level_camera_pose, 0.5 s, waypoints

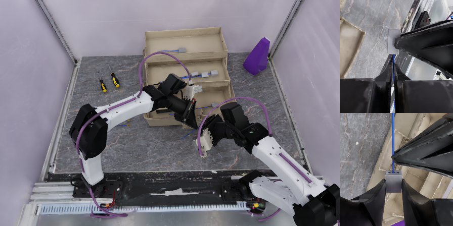R 122 775 392, -64 69 35, -43 -69 59, 24. L 85 776 392, 79 59 -15, 42 -71 -57, 1. Camera 943, -2 86 50, 100 2 0
R530694348436569535457431559024 L521694348579559485542429443001

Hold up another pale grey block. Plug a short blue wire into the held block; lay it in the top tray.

R529693348434568534458430558052 L521693349579559486542430442000
